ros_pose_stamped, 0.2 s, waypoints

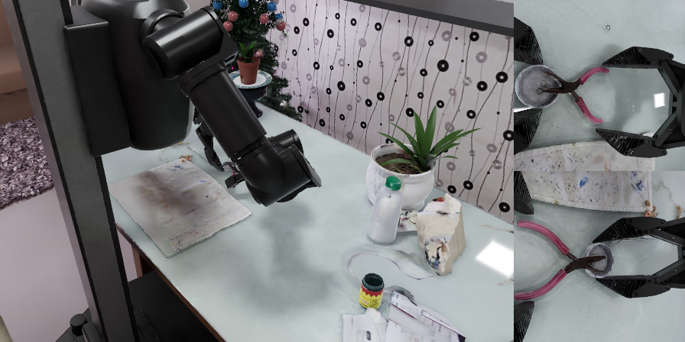R 288 36 3, 2 71 -71, 100 -3 0, 92. L 294 126 11, 5 -70 -71, -100 -8 0, 48. Camera -358 -986 803, 48 70 -53, 82 -57 0
right_pose: {position: {x: 0.2880, y: 0.0355, z: 0.0025}, orientation: {x: -0.662, y: -0.644, z: -0.275, w: 0.266}}
right_gripper: {position: 0.0924}
left_pose: {position: {x: 0.2943, y: 0.1260, z: 0.0114}, orientation: {x: 0.679, y: -0.629, z: 0.279, w: 0.258}}
left_gripper: {position: 0.0480}

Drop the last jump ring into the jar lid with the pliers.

right_pose: {position: {x: 0.2807, y: 0.0284, z: 0.0185}, orientation: {x: -0.681, y: -0.619, z: -0.279, w: 0.276}}
right_gripper: {position: 0.0702}
left_pose: {position: {x: 0.2941, y: 0.1265, z: 0.0114}, orientation: {x: 0.682, y: -0.625, z: 0.281, w: 0.257}}
left_gripper: {position: 0.0399}
